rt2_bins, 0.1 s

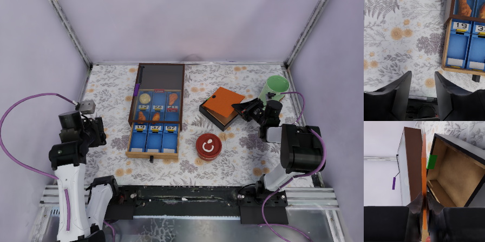R 387 -224 118, 83 46 -30, -12 -38 -92, 5. L 184 335 220, 71 6 -71, 10 -100 1, 38. Camera -174 -3 966, 49 3 -87, 1 -100 -2

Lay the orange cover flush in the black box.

0 127 128 128 128 128 128 255 128 128 128 128 128 128 143
